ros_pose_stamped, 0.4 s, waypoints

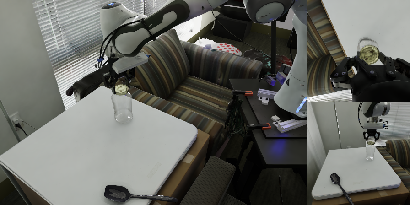R 728 -32 172, -1 0 -100, 80 61 -1, 65. Camera 594 775 760, 0 -77 -63, -100 0 0
pose: {position: {x: 0.7284, y: -0.0320, z: 0.1719}, orientation: {x: -0.444, y: -0.896, z: 0.002, w: 0.004}}
gripper: {position: 0.0646}

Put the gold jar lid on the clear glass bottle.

pose: {position: {x: 0.7287, y: -0.0325, z: 0.1716}, orientation: {x: -0.444, y: -0.896, z: 0.001, w: 0.003}}
gripper: {position: 0.0878}
